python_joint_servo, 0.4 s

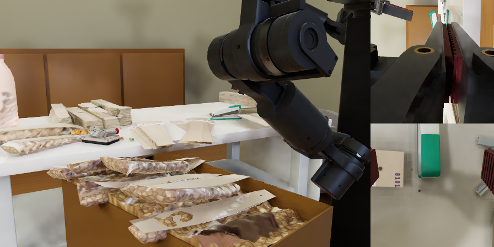R joints -62 71 86 -101 40 99 -18, 513 -173 109, 22 21 -95, 85 -53 9, 76. L joints 93 102 -13 -56 110 72 -39, 199 10 50, 82 -57 -8, -7 5 -100, 1. Camera -352 856 257, 73 -65 -20, -66 -75 0
right.servo_j([-1.082, 1.240, 1.493, -1.764, 0.690, 1.725, -0.306])
right.gripper.move(0.076)
left.servo_j([1.628, 1.784, -0.221, -0.979, 1.912, 1.262, -0.683])
left.gripper.move(0.001)

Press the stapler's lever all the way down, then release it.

right.gripper.move(0.078)
left.servo_j([1.581, 1.788, -0.178, -0.948, 1.854, 1.287, -0.704])
left.gripper.move(0.000)
